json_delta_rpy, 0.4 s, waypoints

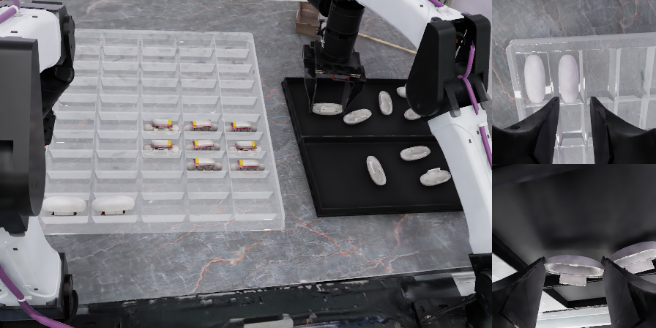R 419 -155 28, -12 -4 -99, -17 -98 6, 58. L 247 357 82, 7 51 -86, 100 -4 5, 32. Camera -266 190 713, 61 -20 -77, -12 -98 16

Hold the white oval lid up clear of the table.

{"right": {"position": {"x": -11.9, "y": 22.9, "z": 54.2}, "rotation": {"roll": 10.9, "pitch": -16.9, "yaw": 10.0}, "grip": 0.53}, "left": {"position": {"x": 13.6, "y": -63.8, "z": 26.6}, "rotation": {"roll": -12.0, "pitch": -14.5, "yaw": -12.5}, "grip": 0.46}}
